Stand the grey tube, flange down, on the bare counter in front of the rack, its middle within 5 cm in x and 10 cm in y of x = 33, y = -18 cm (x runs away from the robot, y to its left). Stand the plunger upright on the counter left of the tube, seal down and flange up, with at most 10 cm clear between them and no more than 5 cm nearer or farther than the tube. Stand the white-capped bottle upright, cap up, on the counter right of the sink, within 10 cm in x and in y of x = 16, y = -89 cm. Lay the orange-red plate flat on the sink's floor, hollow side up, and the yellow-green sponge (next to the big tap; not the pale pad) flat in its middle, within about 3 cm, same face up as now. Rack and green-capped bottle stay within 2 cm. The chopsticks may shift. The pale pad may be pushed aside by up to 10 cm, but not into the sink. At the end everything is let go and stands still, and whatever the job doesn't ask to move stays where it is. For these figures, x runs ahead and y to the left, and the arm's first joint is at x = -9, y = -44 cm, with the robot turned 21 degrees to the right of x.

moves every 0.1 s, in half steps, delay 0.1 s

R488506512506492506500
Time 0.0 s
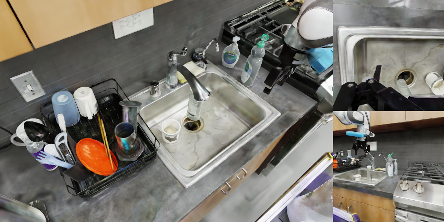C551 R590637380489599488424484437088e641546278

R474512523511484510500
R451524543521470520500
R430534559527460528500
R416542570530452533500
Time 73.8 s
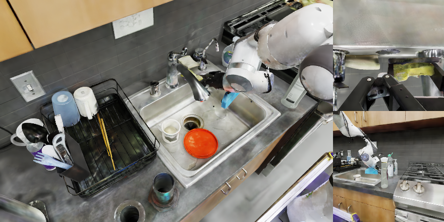C551 R533677438433549556435496424057e586559328

R502488485
R499490491
R498496497
hold
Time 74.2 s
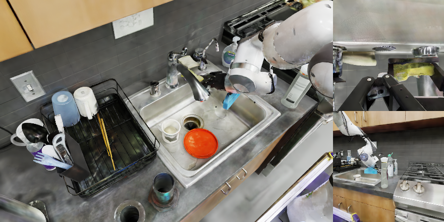C551 R533675435432548555436497424057e588557327

R497504502
R498506504
R499506503
R500506504
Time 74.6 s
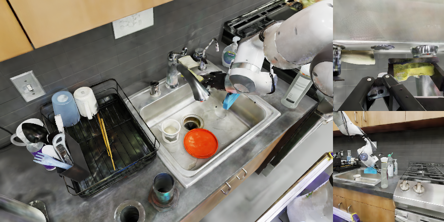C551 R533675435431547555436497423057e588557326

R501506506
R501506506
R501506506
R501504506
R501504506
R499502505
R499500505
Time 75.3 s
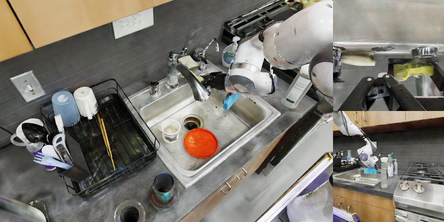C551 R533675435432548555436497423057e588557326

R499498505
R499498505
R500498504
hold
hold
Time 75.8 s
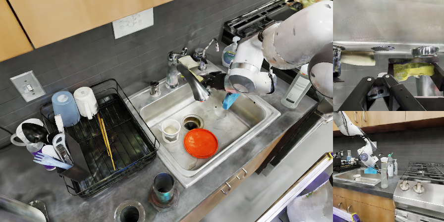C551 R533675435432548555436497423057e588557327

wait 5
R503504482498490497490
R506508464499480494490
R514514431497460488490
R522516400497446483490
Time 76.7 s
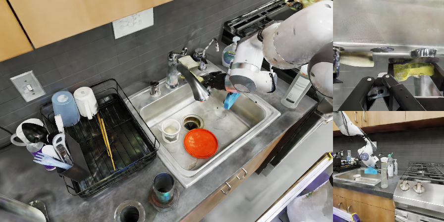C551 R533676435431549553438498422057e588557327

R530512376496438481490
R534504363495434484490
R534500355495432484490
R535500353495430484490
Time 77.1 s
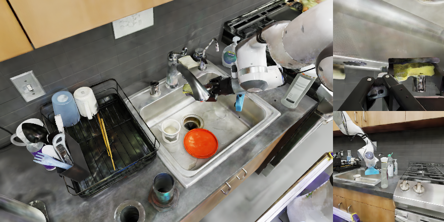C551 R536682420425560528467502405057e592555326

R533508354495430484490
R530516356495430484490
R524530366495434484490
R523544376496436486490
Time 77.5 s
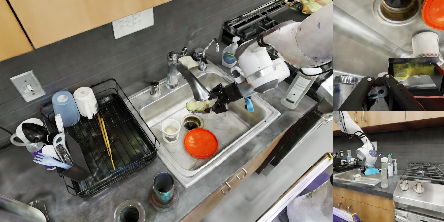C551 R541685401427569499502502400057e596553325

R517564389499438487490
R512586397501438486490
R507594411502446487490
R504594425502452487490
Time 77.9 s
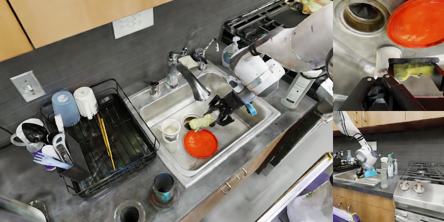C551 R543694386436574479530499405057e593554326

R499578449502464492490
R496562467501474495490
R493550481502482499490e468530524
R490544487501488502490e475528524
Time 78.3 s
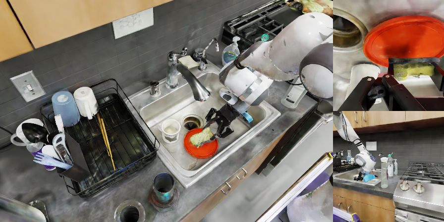C551 R544706379444577470545497411057e585560329

R490540492500492504490
R491542496500496504490
R495534496
R497528495
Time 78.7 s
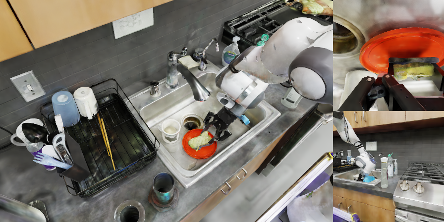C551 R543710378445577468547497412057e583563332

R497520495
R496514493
R496512493
R497510495
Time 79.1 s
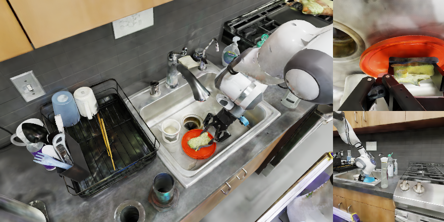C551 R542713377445577468547497412056e581564333

R500506496
R501504497
hold
hold
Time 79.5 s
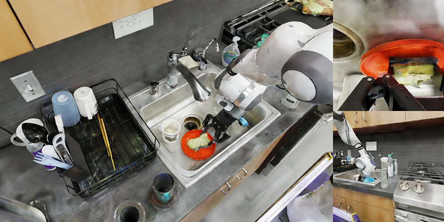C551 R542714377444576467548498412056e581565333

hold
hold
R502498499502500499525
R502498499502500499525
R502498499502500499525
